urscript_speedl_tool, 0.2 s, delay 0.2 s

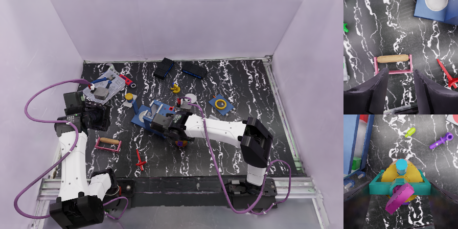R 29 851 397, 15 80 58, 98 -3 -21, 79. L -288 758 405, 17 77 62, 96 0 -26, 35. Camera 962, -1 87 50, 100 1 0

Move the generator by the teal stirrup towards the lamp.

speedl(in_tool([-0.002, 0.001, 0.005, -0.03, 0.00, -0.03]), a=5) # right
rq_move(143) # right
speedl(in_tool([0.000, 0.000, 0.000, 0.00, 0.00, 0.00]), a=5) # left
rq_move(152) # left
